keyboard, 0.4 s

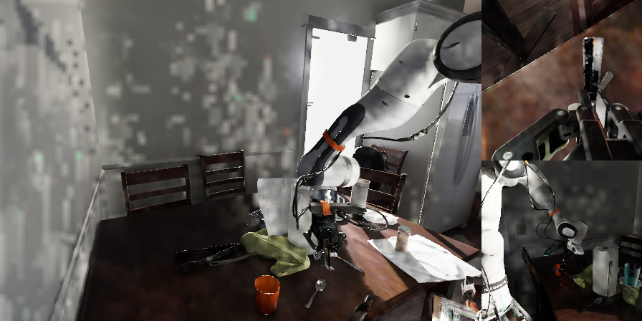R 269 468 635, -1 90 -43, -100 3 9, 14. Camera 604, 0 23 97, 100 -1 0

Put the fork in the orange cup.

> a44 r29 s24 k13 q9 x13
